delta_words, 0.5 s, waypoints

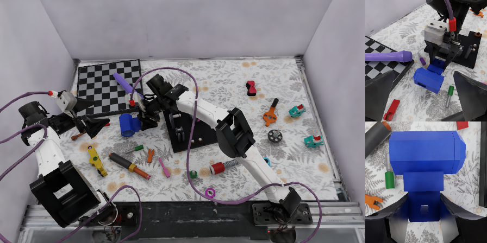R -184 884 524, -79 58 -19, -23 1 97, 40. L -302 722 479, 76 9 65, 65 0 -76, 92. Camera 963, -2 86 51, 100 2 0

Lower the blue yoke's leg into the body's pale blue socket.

R left 2 up 4 tipleft 1 close 14 L right 0 tipaway 0
